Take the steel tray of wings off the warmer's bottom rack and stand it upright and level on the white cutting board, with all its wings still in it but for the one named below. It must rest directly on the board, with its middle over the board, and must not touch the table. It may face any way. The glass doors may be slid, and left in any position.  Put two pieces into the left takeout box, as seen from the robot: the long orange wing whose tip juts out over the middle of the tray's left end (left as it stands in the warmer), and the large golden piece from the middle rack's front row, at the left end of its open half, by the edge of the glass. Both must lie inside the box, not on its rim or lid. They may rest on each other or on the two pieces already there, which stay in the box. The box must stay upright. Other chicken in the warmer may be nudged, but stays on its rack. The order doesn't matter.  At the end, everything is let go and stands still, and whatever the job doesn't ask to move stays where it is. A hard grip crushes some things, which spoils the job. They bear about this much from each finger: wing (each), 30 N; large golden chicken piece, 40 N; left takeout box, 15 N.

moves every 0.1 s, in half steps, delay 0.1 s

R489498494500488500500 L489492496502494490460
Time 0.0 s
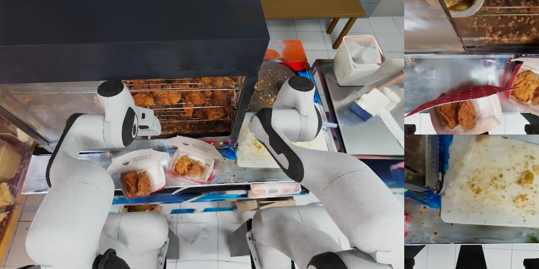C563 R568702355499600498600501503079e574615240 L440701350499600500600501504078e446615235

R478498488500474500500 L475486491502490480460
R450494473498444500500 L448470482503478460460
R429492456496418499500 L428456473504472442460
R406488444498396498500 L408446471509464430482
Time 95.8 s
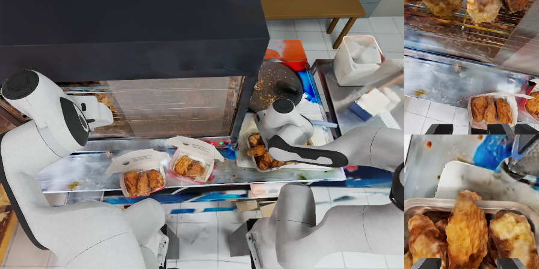C563 R571745366500600499473501596040e628632283 L413662336495598519597499525024e476629224

hold
hold
hold
hold
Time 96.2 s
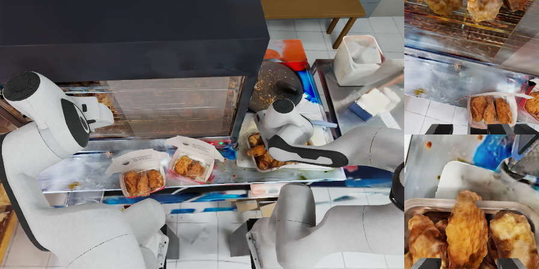C563 R571745366500600499473501596040e628632283 L413662336496598519597499526024e476629223

hold
R494508491511500496507
R487516483521498494507
R477528469536498490505
R473538457545498488500
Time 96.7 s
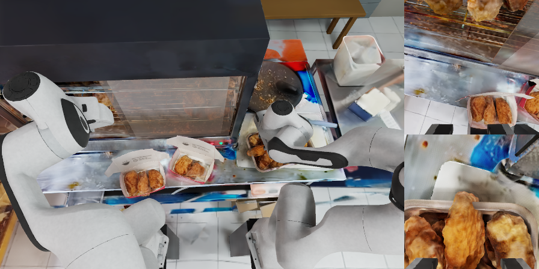C563 R569745366501600504472496596045e627631283 L413662336496598519596499526024e476629223

R482534456534498492500
R486536457530498493500
R488532465530498493500
R489530472529498495500
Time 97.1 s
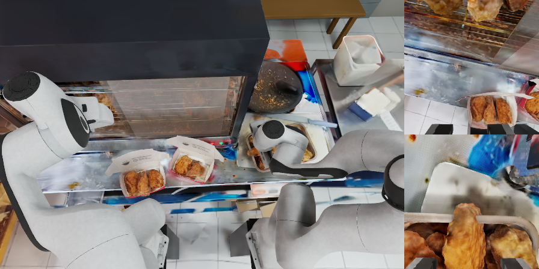C563 R566749361507597523471480594045e622627283 L413662336496598519596499526024e476629223

R488530477521498498500
R486528485514498501500
R489526492510498502500
R493522495508498501500
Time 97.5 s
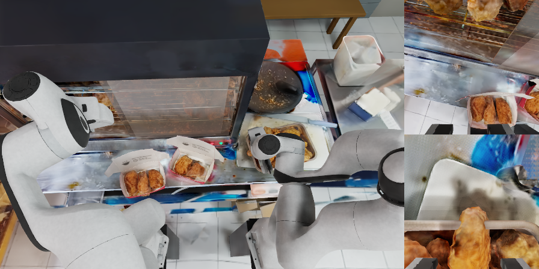C563 R565753359510594533470472591045e620626286 L413662336496598519596499526024e476629223

R496520499506500501500e495504528
R497520504e497506530
R499522508
R499518508
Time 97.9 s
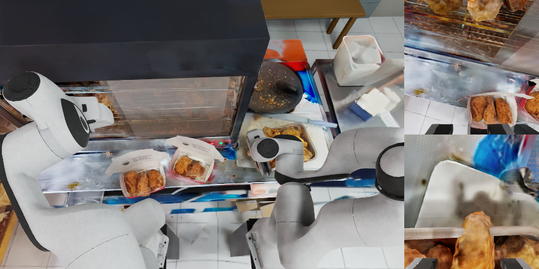C563 R564755358509594534470470591045e620626289 L413662336496598519596499526024e476629223

R499514506
R498510502
R498508500
R498508498
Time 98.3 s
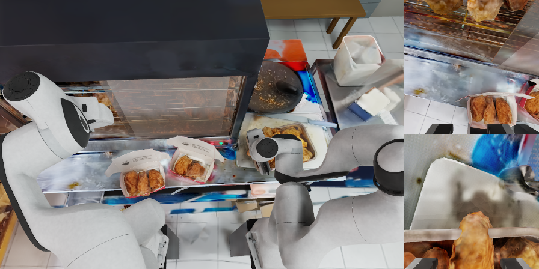C563 R564756359510594534470470591045e620627291 L413662336496598519596499526024e476629223

R498506498
R498506498
R498504500
hold
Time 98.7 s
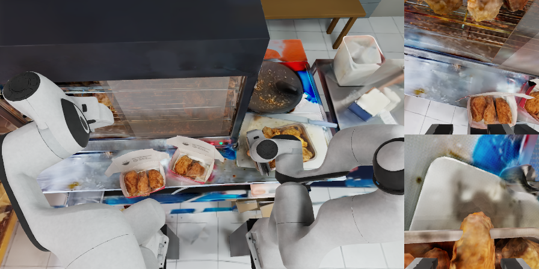C563 R564757359510593535470469590045e620627291 L413662336496598519596499526024e476629223

hold
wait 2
R500504502
R499508504
R499512506
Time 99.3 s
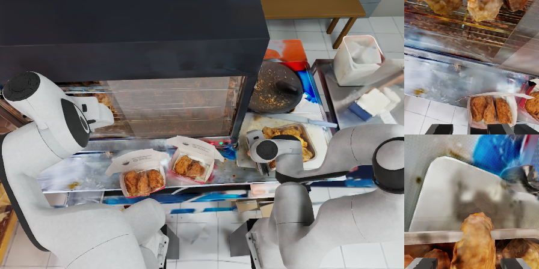C563 R564758359510593535469469590045e620628292 L413662336496598519596499526024e476629223

R499514508
R499514508
R499516508
R499516508
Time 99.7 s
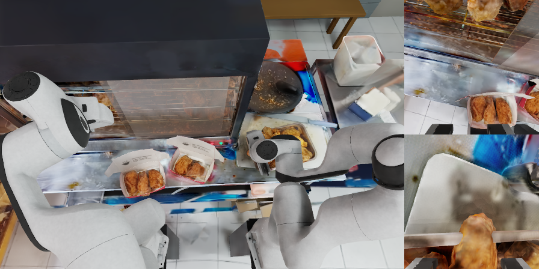C563 R565759360509593535469469590045e622629294 L413662336496598519596499526024e476629223

R497516508e509516520
R497516508e509514520
R499516508
R499510506
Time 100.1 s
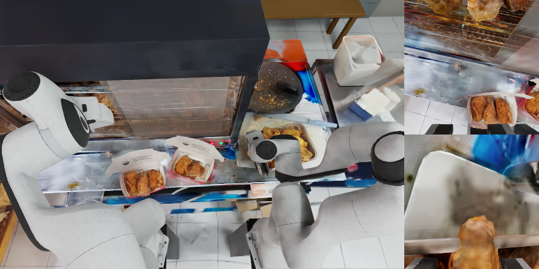C563 R564762361509593535469469590045e623631297 L413662336496598519596499526024e476629223

R500506502
R500504500
hold
hold
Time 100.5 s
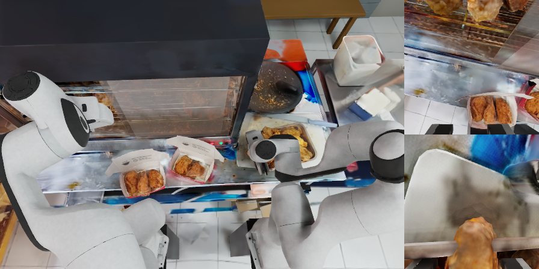C563 R564762361509593536469469590045e623632298 L413662336496598519596499526024e476629223

hold
hold
hold
hold
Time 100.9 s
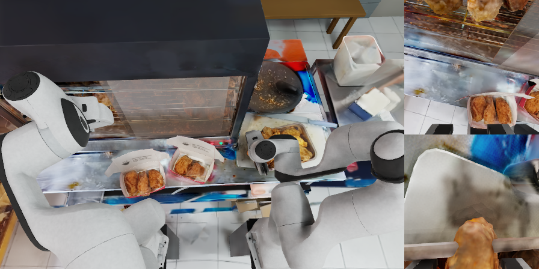C563 R564763361509593535470469590045e623632298 L413662336496598519596499526024e476629223

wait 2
R502502502
R502506502
R501508504
R503510505
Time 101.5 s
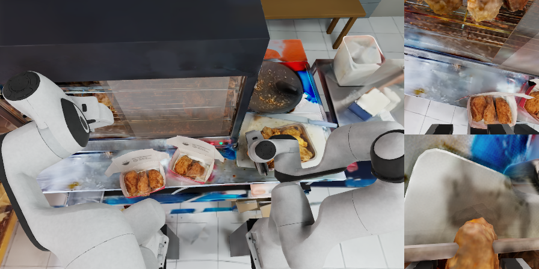C563 R564763361509593535470469590045e624633298 L413662336496598519596499526024e476629223

R503508505500500500495
R504506503500500500495
R504506501500500500494
R504506499
